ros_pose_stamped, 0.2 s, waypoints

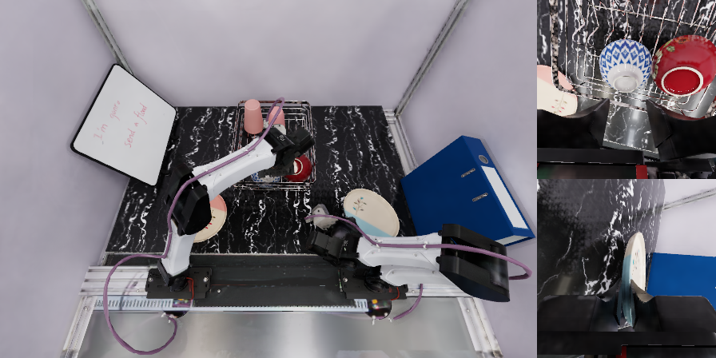R 184 -251 61, 87 -25 -41, 24 -51 82, 12. L 324 10 149, 53 18 -83, 18 -98 -9, 61. Camera -121 11 854, 51 1 -86, 0 -100 -1
right_pose: {position: {x: 0.1843, y: -0.2510, z: 0.0615}, orientation: {x: 0.766, y: 0.347, z: 0.412, w: 0.350}}
right_gripper: {position: 0.0124}
left_pose: {position: {x: 0.3237, y: 0.0097, z: 0.1491}, orientation: {x: -0.953, y: -0.074, z: -0.285, w: 0.070}}
left_gripper: {position: 0.0606}

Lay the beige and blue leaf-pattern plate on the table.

right_pose: {position: {x: 0.1862, y: -0.2420, z: 0.0414}, orientation: {x: 0.762, y: 0.346, z: 0.431, w: 0.336}}
right_gripper: {position: 0.0000}
left_pose: {position: {x: 0.3347, y: 0.0168, z: 0.1360}, orientation: {x: -0.951, y: -0.068, z: -0.293, w: 0.076}}
left_gripper: {position: 0.0615}
